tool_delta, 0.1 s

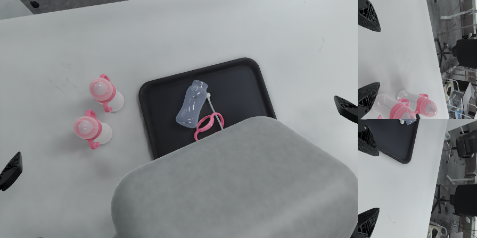R 442 647 203, -44 58 68, 84 2 54, 92. L -441 641 43, 15 58 80, 98 3 -21, 92. Camera 826, 0 98 17, 100 0 0

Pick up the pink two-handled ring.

R501496503 L500506500498500500491
